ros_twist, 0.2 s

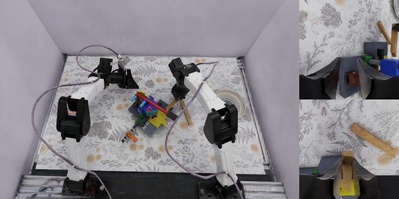R 434 -126 86, 20 -17 -97, -66 -75 -1, 17. L 499 104 88, 31 -80 -51, -47 -60 65, 32. Camera -5 10 909, 46 2 -89, 2 -100 0

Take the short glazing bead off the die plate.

right_twist: {linear: {x: -0.038, y: -0.130, z: 0.015}, angular: {x: 0.00, y: 0.02, z: -0.41}}
right_gripper: {position: 0.000}
left_twist: {linear: {x: 0.000, y: 0.000, z: 0.000}, angular: {x: 0.00, y: 0.00, z: 0.00}}
left_gripper: {position: 0.033}
